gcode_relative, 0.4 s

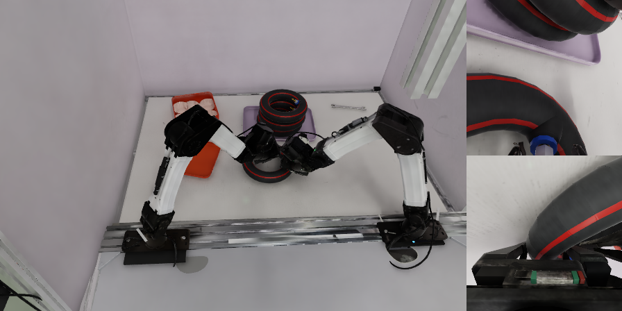R 304 -59 25, 70 14 -70, 15 93 34, 45. L 341 -11 53, 59 -57 -57, -14 -77 62, 31. Camera -560 187 939, 71 -3 -71, -4 -100 0

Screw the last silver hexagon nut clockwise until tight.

T1 G91 G1 X0.0 Y0.0 Z0.0 A0.0 B0.0 C0.0 S33.9
T2 G91 G1 X1.5 Y-1.0 Z-1.9 A-4.0 B5.2 C5.4 S4.6
